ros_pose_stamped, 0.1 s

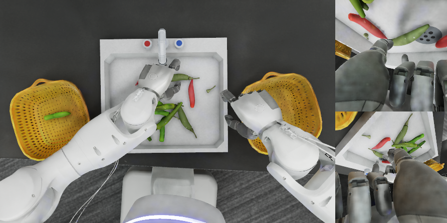R 433 -158 165, 5 20 -98, -99 -14 -8, 36, tips -48 -72 198, -45 -114 196, -24 -75 101, -4 -76 95, 16 -83 86. L 530 -23 46, 15 -37 -92, 99 12 11, 36, tips -47 71 200, -45 114 199, -21 73 101, -1 75 98, 17 80 87. Camera 435 -1 856, -2 1 -100, 1 -100 -1
right_pose: {position: {x: 0.4330, y: -0.1581, z: 0.1651}, orientation: {x: -0.754, y: 0.648, z: 0.045, w: 0.094}}
right_gripper: {position: 0.0355}
right_thumb: {thumb_x: -0.0478, thumb_y: -0.0716, thumb_z: 0.1979}
right_index: {index_x: -0.0453, index_y: -0.1139, index_z: 0.1960}
right_middle: {middle_x: -0.0238, middle_y: -0.0748, middle_z: 0.1011}
right_ring: {ring_x: -0.0038, ring_y: -0.0764, ring_z: 0.0950}
right_little: {little_x: 0.0164, little_y: -0.0832, little_z: 0.0859}
left_pose: {position: {x: 0.5305, y: -0.0226, z: 0.0460}, orientation: {x: 0.658, y: 0.724, z: -0.090, w: 0.185}}
left_gripper: {position: 0.0360}
left_thumb: {thumb_x: -0.0467, thumb_y: 0.0707, thumb_z: 0.1998}
left_index: {index_x: -0.0451, index_y: 0.1144, index_z: 0.1988}
left_middle: {middle_x: -0.0210, middle_y: 0.0733, middle_z: 0.1013}
left_ring: {ring_x: -0.0006, ring_y: 0.0753, ring_z: 0.0976}
left_little: {little_x: 0.0169, little_y: 0.0797, little_z: 0.0867}

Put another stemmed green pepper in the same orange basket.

right_pose: {position: {x: 0.4331, y: -0.1580, z: 0.1652}, orientation: {x: -0.754, y: 0.648, z: 0.045, w: 0.094}}
right_gripper: {position: 0.0376}
right_thumb: {thumb_x: -0.0476, thumb_y: -0.0723, thumb_z: 0.1977}
right_index: {index_x: -0.0450, index_y: -0.1130, index_z: 0.1958}
left_pose: {position: {x: 0.5298, y: -0.0232, z: 0.0421}, orientation: {x: 0.656, y: 0.726, z: -0.090, w: 0.189}}
left_gripper: {position: 0.0384}
left_thumb: {thumb_x: -0.0467, thumb_y: 0.0708, thumb_z: 0.1998}
left_index: {index_x: -0.0450, index_y: 0.1140, index_z: 0.1986}
